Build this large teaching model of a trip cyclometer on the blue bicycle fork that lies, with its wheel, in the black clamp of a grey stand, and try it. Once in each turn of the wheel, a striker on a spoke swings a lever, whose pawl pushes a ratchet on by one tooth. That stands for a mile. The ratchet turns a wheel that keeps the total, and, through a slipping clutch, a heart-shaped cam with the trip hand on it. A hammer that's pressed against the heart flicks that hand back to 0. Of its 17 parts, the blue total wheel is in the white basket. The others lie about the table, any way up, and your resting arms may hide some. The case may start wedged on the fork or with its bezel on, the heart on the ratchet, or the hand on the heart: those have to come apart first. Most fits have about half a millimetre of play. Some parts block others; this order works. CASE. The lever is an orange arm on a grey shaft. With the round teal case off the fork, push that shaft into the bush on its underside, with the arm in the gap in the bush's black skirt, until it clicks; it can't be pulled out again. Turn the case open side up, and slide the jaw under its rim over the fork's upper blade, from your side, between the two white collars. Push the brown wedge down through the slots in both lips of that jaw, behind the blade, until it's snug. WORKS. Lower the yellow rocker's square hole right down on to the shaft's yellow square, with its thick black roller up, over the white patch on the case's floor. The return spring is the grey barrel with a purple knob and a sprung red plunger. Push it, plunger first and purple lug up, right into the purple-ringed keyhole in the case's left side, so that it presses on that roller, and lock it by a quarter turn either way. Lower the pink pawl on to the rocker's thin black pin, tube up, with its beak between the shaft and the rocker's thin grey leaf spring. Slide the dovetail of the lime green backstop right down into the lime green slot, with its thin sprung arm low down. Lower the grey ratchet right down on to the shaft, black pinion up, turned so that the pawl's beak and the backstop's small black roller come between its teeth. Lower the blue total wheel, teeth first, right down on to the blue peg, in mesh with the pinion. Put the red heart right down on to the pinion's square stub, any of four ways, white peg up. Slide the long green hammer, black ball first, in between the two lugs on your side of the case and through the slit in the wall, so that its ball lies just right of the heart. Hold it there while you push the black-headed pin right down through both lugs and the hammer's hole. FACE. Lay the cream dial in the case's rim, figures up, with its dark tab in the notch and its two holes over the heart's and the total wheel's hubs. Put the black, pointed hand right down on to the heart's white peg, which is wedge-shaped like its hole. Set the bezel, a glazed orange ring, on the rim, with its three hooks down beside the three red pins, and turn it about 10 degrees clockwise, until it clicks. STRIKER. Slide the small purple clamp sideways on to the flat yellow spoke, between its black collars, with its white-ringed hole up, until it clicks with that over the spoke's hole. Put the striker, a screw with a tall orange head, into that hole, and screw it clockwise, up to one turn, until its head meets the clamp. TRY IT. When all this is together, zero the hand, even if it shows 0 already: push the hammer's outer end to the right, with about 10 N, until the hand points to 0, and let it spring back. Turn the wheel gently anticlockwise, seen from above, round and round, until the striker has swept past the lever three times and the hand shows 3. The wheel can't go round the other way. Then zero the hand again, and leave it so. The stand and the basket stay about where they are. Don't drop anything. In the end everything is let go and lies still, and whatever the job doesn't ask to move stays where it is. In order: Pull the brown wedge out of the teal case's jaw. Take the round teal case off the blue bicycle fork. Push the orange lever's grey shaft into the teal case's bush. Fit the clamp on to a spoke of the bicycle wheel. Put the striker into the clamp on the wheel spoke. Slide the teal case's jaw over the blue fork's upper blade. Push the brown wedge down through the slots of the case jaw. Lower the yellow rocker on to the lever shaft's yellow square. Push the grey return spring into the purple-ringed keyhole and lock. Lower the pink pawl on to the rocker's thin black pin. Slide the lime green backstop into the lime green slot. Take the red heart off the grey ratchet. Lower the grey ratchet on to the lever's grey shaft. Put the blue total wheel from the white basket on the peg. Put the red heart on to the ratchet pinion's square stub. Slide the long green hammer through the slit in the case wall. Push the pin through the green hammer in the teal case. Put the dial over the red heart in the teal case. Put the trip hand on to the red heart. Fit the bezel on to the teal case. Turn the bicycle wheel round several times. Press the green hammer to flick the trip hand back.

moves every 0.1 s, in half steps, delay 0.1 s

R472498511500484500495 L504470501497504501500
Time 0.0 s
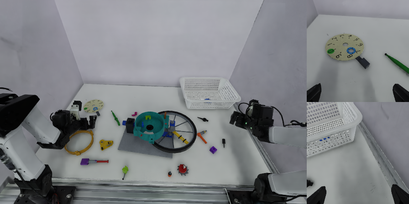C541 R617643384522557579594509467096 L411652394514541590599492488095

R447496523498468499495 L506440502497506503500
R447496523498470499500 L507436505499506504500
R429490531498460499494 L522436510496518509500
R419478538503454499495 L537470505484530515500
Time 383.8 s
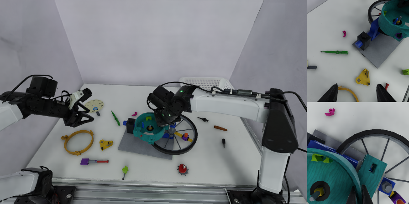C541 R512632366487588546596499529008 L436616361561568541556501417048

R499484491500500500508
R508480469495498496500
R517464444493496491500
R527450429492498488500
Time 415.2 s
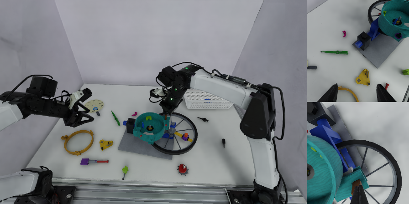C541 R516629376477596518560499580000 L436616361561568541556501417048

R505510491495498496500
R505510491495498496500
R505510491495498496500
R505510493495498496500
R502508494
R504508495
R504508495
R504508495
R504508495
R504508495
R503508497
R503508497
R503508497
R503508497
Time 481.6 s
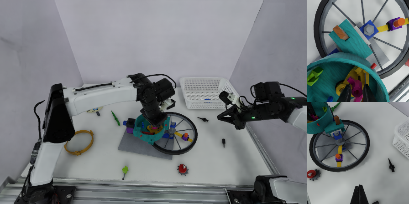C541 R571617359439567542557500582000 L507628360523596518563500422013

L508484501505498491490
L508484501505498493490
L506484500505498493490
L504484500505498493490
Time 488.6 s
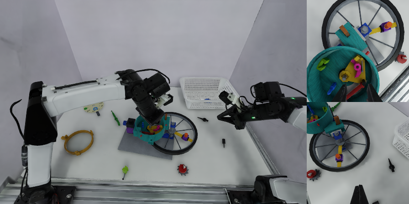C541 R571617359439567542557500582000 L505620357529593523563500422023

L503514503
L503512503
L504512501
L503512503
L501510503
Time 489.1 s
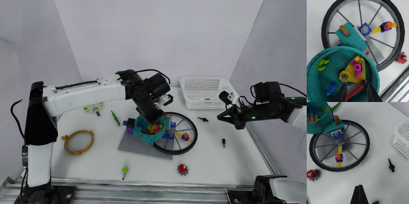C541 R571617359439567542557500582000 L505620357529593523563500422023

L502504501
hold
hold
L488494474503496499505
L475488448503494499506
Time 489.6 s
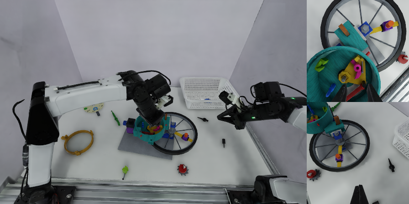C541 R571617359439567542557500582000 L505621357528593523563500423023

L463482422503492499500
L469462435505492493500
L462448441508490486506
L452458446509486486506
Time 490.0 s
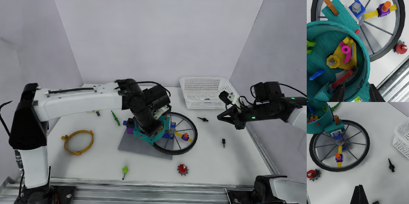C541 R571617359439567542557500582000 L502623347525594523564502423029

L439474434508484490500
L458474448505488491500
L457480454506488489500
L449492459507484488500
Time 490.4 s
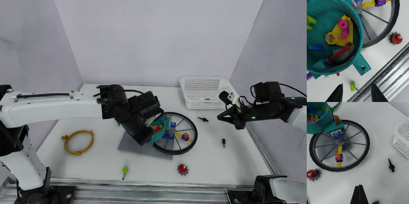C541 R571617359439567542557500582000 L495620336527592527568501426034

L434508454507484492500
L437512446507486488500
L445514454508486484500
L448524461508486486500
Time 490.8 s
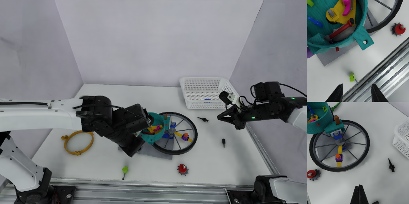C541 R571617359439567542557500582000 L485623329527592529571502429034

L454540468507486488500
L463550473507486488500
L467556479507486488500
L469560486505488487500
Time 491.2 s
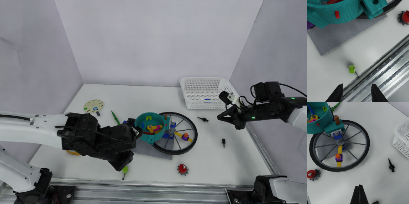C541 R571617359439567542557500582000 L477632322527591532574502432034

L473556492506490485500
L476552495506492485500
L482540496506494485500
L496532500506494485500
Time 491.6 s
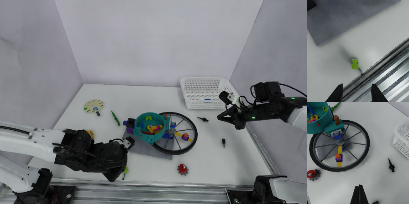C541 R571617359439567542557500582000 L471643319527590534576502435034

L500524506505494487500
L505520510504496489500
L503518510504496491500
L500516511505496493500
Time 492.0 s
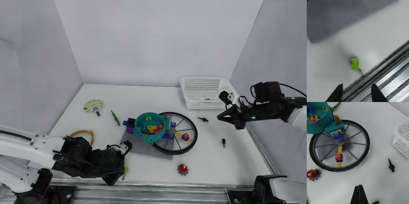C541 R571617359439567542557500582000 L470648319530589535577499436034

L498518510504496495500
L496518511
L496520511
L493520512
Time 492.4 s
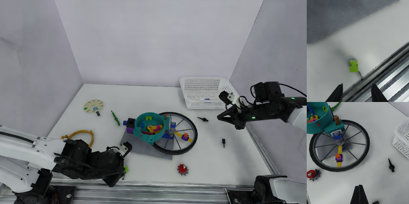C541 R571617359439567542557500582000 L470651319533588536577497436034

L494514511
L494510511
L494506511
L492506510
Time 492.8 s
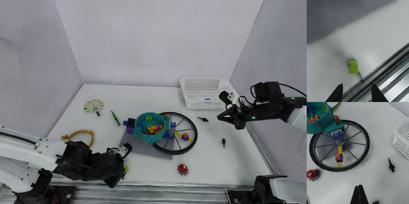C541 R571617359439567542557500582000 L471652319533587536577497436034

L490506509
L490506509
L490504509
L493502508
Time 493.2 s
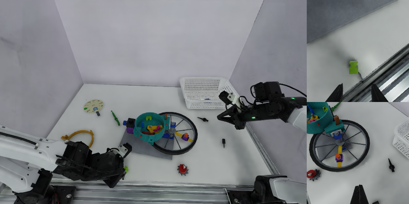C541 R571617359439567542557500582000 L470653319533587536577497437034

L496502505
hold
hold
hold
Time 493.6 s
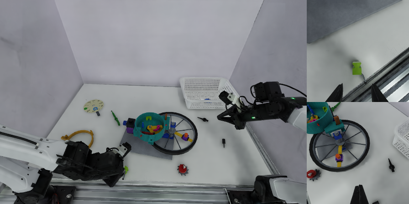C541 R571617359439567542557500582000 L469653320532587537578498437034

L505508504
L508518507502498501500
L511526511504496501500
L513530511
L512518509
L512506509
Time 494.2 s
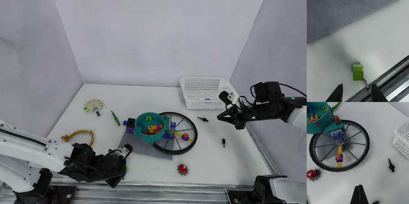C541 R571617359439567542557500582000 L470657322529587539579501439034

L511500506
L509500504
L506502502
L504506501
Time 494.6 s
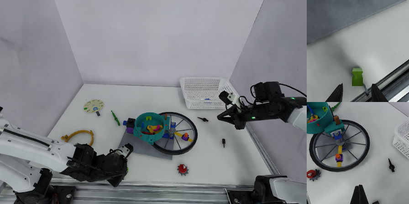C541 R571617359439567542557500582000 L471658322531587539580499439034

L503508503
L505510504
L506510507
L507508505
